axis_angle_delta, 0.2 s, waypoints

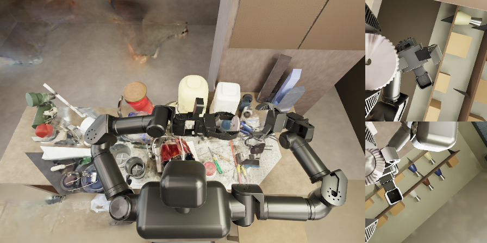R 282 -260 559, -16 95 28, 64 -11 76, 94. L 288 -224 516, -1 -100 -4, -97 0 26, 82. Camera -88 2 1229, 49 0 -87, -1 -100 0

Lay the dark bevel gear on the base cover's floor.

right position: 0.0 0.0 0.0
left position: 1.7 1.5 -5.6; rotation: 0.70 -0.70 -0.15 12.9; gripper: 6.8
